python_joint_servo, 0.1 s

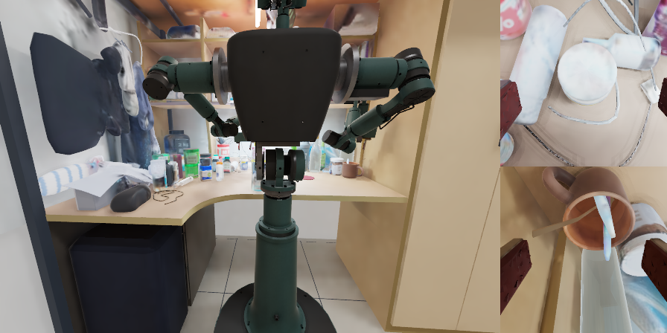R joints 148 -110 106 94 -40 -120 -6, 471 -484 194, 37 -14 -92, 34 94 -1, 61. L joints -131 -119 116 -61 27 89 -49, 649 178 166, 51 14 -85, 26 -97 0, 69. Camera -646 57 304, 98 6 -20, 6 -100 0
right.servo_j([2.591, -1.922, 1.856, 1.644, -0.694, -2.098, -0.109])
right.gripper.move(0.061)
left.servo_j([-2.289, -2.079, 2.030, -1.064, 0.476, 1.551, -0.847])
left.gripper.move(0.069)

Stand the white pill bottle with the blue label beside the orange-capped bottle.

right.servo_j([2.588, -1.924, 1.857, 1.639, -0.697, -2.097, -0.103])
right.gripper.move(0.060)
left.servo_j([-2.293, -2.076, 2.027, -1.044, 0.473, 1.532, -0.855])
